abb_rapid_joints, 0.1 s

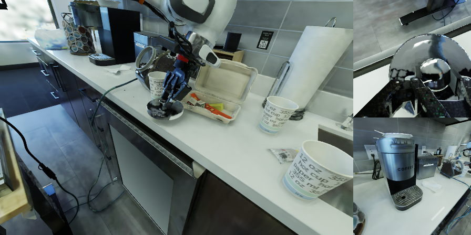R joints -23 49 -19 -61 7 83 -18, 515 -378 68, -42 18 -89, 38 93 1, 41. Camera 206 -686 302, 64 53 -56, 68 -73 9
MoveAbsJ [-23.0,49.3,-18.8,-61.3,6.7,83.3,-17.7], vmax, fine, tool0;
g_MoveTo 41.5;

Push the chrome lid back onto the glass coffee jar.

MoveAbsJ [-19.0,33.3,-19.8,-81.3,4.1,91.8,-18.2], vmax, fine, tool0;
g_MoveTo 1.8;
